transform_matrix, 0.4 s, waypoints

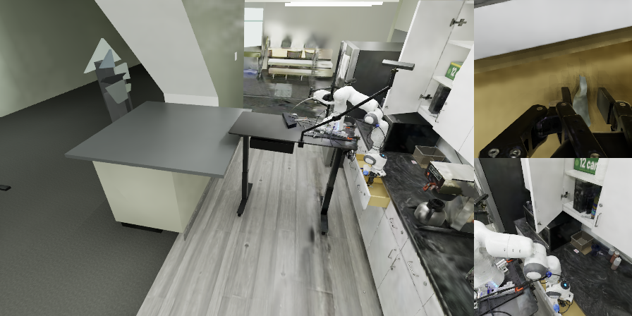R 390 -206 -129, -8 6 -100, 14 99 5, 34. Camera -323 -2318 1355, -24 81 -54, 96 28 0
matrix: -0.987 0.140 -0.076 0.390 0.136 0.989 0.058 -0.206 0.083 0.047 -0.995 -0.129; gripper: 0.034

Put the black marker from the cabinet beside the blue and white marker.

matrix: -0.982 0.177 -0.069 0.400 0.172 0.982 0.083 -0.198 0.082 0.069 -0.994 -0.005; gripper: 0.037
